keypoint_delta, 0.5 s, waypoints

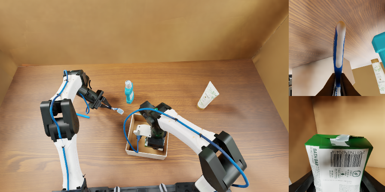R 62 769 183, 0 98 -18, 17 18 97, 52. L -179 779 370, 69 70 -19, 46 -21 86, 7. Camera 854, 1 87 49, 100 -1 0

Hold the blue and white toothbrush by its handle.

R496554500501501511496498489 L500499500497502495504499507
